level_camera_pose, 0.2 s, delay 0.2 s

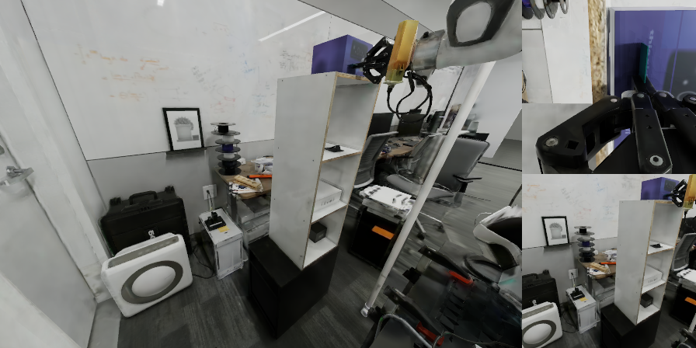R 333 -112 699, -58 6 81, -2 -100 6, 3. Camera 216, 1 40 92, 100 -2 0
R583472425442506581498400506003

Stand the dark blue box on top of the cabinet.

R584474425442505582497400504000
